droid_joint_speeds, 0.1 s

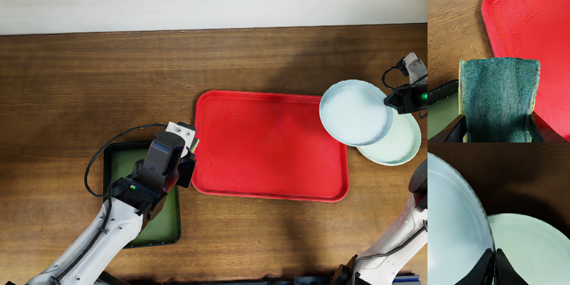R joints -31 128 109 -63 -27 -40, 442 -428 102, 35 31 -89, 26 -94 -22, 4. L joints -28 74 41 -15 -6 -3, 312 99 126, 62 -23 -75, -37 -93 -2, 39. Camera 36 37 898, 36 -2 -93, -4 -100 0

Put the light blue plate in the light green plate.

[-0.28, -0.03, -0.06, -0.02, -0.01, 0.07, 1.00, 0.34, -0.44, -0.33, -0.14, 0.01, -0.06, 0.70]
